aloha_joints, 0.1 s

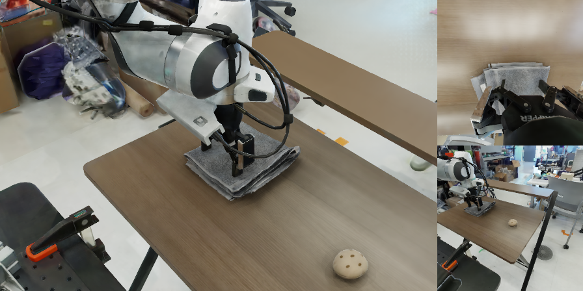R joints 12 57 3 -92 -4 150 17, 644 185 14, 0 3 -100, -1 100 3, 89. Camera 189 -354 629, 50 60 -63, 77 -64 0
[0.212, 0.997, 0.058, -1.608, -0.068, 2.614, 0.288, 1.00]

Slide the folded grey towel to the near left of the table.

[0.289, 0.905, 0.024, -1.830, -0.081, 2.742, 0.381, 1.00]
